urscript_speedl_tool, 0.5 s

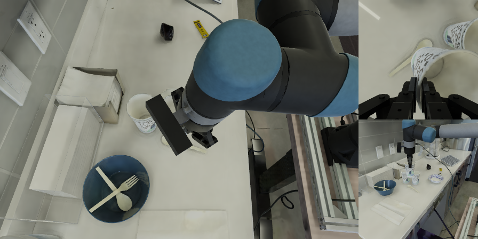R 18 448 215, -14 97 21, -53 -25 81, 6. Camera 685, 0 89 46, 100 0 0

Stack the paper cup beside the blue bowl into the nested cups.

speedl(in_tool([0.055, 0.158, -0.003, 0.00, 0.00, 0.00]), a=5)
rq_move(237)
